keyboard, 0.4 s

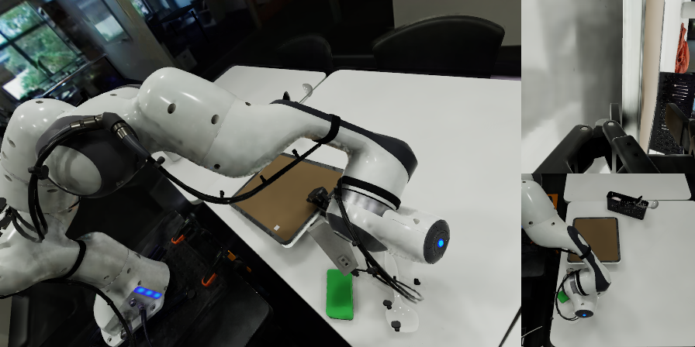R -89 570 435, -55 46 69, -28 -89 37, 48. Camera 642, -29 64 71, 91 41 0

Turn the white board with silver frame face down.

> d19 f12 s22 k5 l4 x1
